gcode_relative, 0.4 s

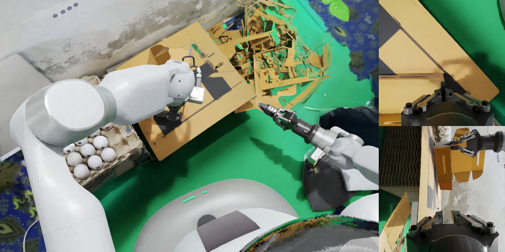R 384 -305 231, 82 56 -11, 8 7 99, 16. L 463 -29 214, 5 3 -100, -87 49 -3, 6. Camera 135 46 1245, 26 -10 -96, -36 -93 0

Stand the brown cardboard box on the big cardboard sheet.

T1 G91 G1 X0.0 Y0.0 Z0.0 A0.0 B0.0 C0.0 S17.8
T2 G91 G1 X-0.3 Y-0.2 Z-6.7 A0.0 B0.0 C0.0 S2.0
